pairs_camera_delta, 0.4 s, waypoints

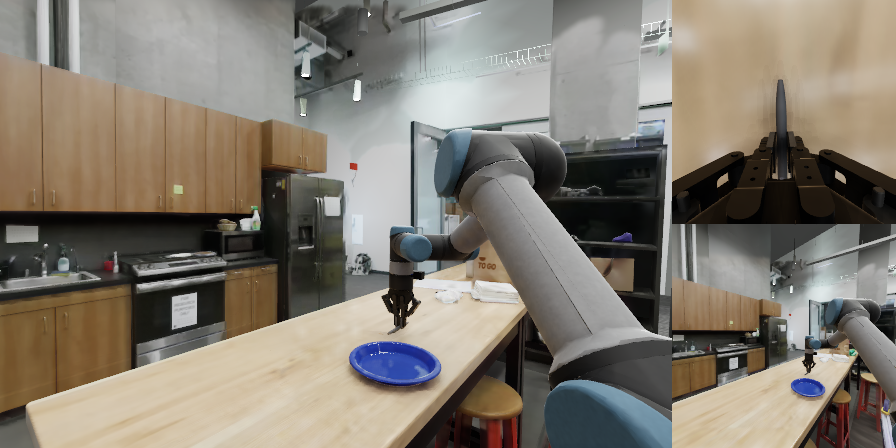R 203 310 1027, -2 100 3, 79 3 -61, 9. Camera 386, 2 -100 -4

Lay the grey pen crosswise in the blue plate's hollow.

position x=-24 y=-64 z=-64 rotation rx=+0.3 ry=+0.0 rz=+0.0 grip=-9
